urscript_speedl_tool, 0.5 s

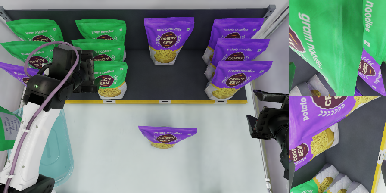R 331 575 163, 22 69 69, 0 70 -71, 84. L -180 603 311, -1 77 64, -2 -64 77, 85. Camera 902, -1 95 32, 100 1 0

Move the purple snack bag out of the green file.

speedl(in_tool([0.000, 0.000, 0.000, 0.00, 0.00, 0.00]), a=5) # right
rq_move(1) # right
speedl(in_tool([0.004, -0.051, -0.075, -0.01, -0.11, -0.02]), a=5) # left
rq_move(0) # left
